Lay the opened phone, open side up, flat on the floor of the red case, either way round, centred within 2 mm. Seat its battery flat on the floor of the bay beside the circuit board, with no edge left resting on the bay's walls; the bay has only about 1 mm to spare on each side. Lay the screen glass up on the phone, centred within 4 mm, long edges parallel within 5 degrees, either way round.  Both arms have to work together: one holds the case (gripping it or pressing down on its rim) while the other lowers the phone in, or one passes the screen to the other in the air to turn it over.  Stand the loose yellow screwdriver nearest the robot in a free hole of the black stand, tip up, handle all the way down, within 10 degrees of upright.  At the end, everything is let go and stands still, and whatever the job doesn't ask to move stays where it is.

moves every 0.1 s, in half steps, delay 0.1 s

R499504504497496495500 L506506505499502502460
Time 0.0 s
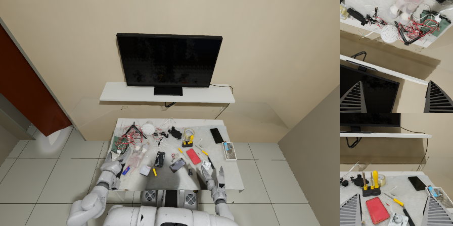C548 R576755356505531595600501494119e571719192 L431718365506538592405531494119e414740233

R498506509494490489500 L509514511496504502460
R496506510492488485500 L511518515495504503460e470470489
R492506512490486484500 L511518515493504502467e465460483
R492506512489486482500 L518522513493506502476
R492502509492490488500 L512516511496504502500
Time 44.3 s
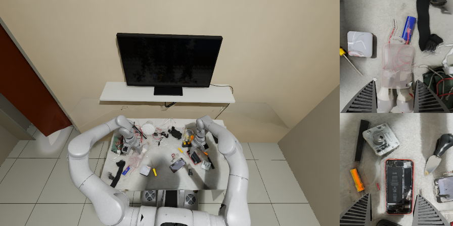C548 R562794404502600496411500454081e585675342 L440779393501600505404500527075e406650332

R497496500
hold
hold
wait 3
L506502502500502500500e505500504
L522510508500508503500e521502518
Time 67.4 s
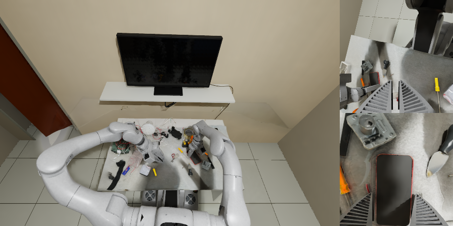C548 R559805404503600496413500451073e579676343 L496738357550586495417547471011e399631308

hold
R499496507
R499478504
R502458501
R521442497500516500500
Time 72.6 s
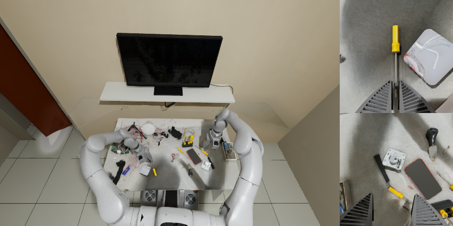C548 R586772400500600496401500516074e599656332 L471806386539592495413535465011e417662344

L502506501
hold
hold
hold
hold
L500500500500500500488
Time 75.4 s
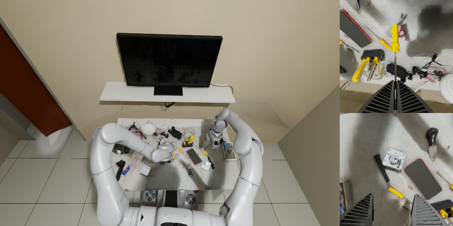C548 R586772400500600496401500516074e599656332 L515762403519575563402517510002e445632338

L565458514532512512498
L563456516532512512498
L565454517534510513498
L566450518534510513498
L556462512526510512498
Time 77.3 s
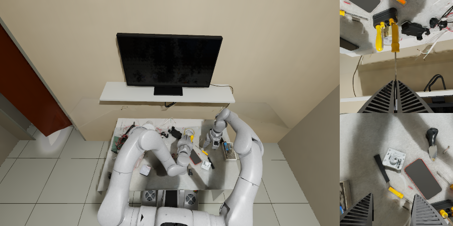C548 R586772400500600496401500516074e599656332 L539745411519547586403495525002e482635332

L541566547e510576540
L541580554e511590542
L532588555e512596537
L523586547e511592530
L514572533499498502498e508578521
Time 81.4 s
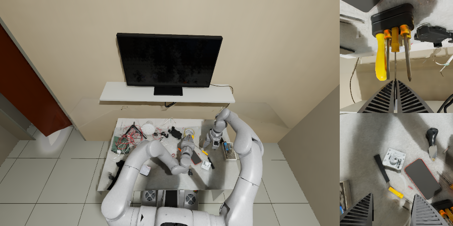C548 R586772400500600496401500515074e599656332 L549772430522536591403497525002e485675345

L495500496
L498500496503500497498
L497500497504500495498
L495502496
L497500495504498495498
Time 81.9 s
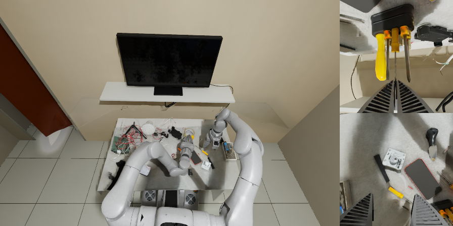C548 R586772400500600496401500515074e599656332 L548773429523532592403499525002e486678344

L495498496505500497498
L498500496
L497500497
hold
hold
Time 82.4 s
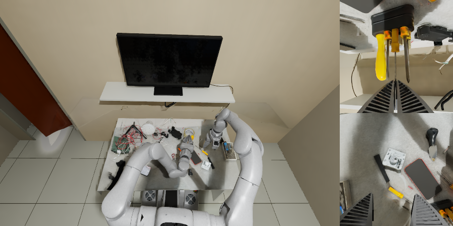C548 R586772400500600496401500515074e599656332 L548773428524530593403499525002e487680344

hold
hold
hold
hold
hold
L497510495507500495498
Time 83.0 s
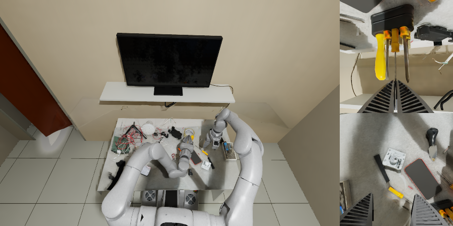C548 R586772400500600496401500515074e599656332 L548773428524529593403499525002e487681344

L494518489511500494498
L498526490507500495498
L504524495e490536502
L503518500e482526508
L495518503
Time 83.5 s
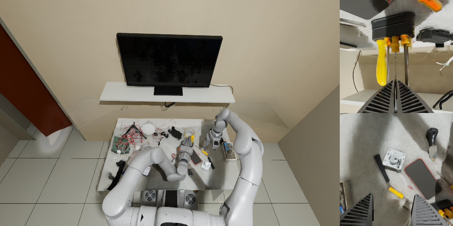C548 R586772400500600496401500515074e599656332 L548777426525523594403501526002e489689342

L495510503499498502514
L499502502500498500509
L500500503500500500506
hold
hold
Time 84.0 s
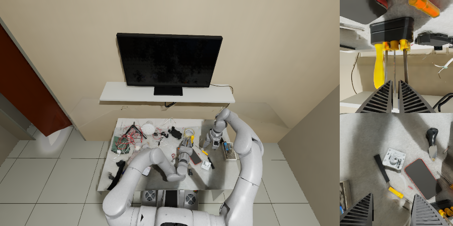C548 R586772400500600496401500515074e599656332 L547779427524524594403501525011e487690343

hold
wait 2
L496486486493500502500
L492472472489500504500
L483448456482498505500
L479434442475498507500
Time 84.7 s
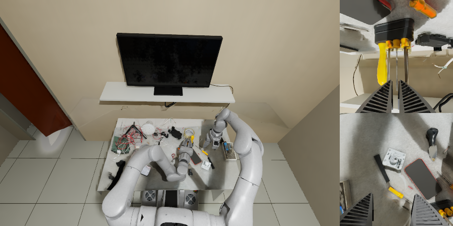C548 R586772400500600496401500515074e599656332 L547775422524531592403502525011e486683344

L483438453481500507540
L481450470488500505540
L486474488493500502536
L492490501499500502518e507476492
L496500502499498502508e514488491
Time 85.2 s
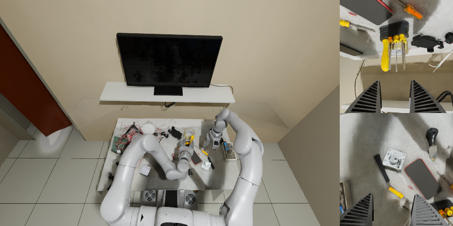C548 R586772400500600496401500515074e599656332 L543765412523544587403502525060e479663346

L503496500
hold
hold
hold
hold
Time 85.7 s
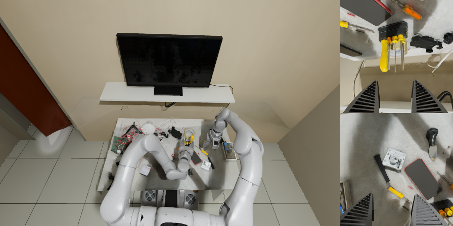C548 R586772400500600496401500515074e599656332 L543765412522544587403501524064e480662345

hold
hold
hold
hold
hold
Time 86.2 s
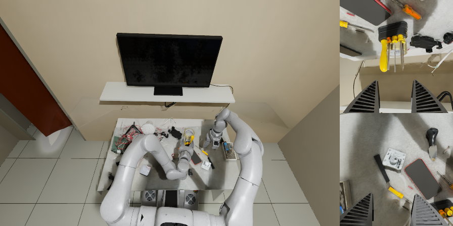C548 R586772400500600496401500515074e599656332 L543765412522544587403501524064e480661345

hold
hold
hold
hold
hold
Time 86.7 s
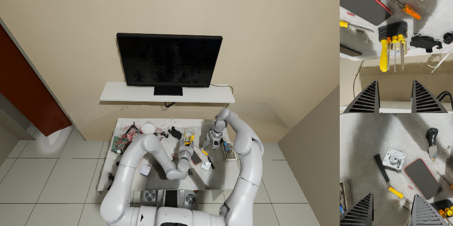C548 R586772400500600496401500515074e599656332 L543765412522544587403501524064e480661345

done
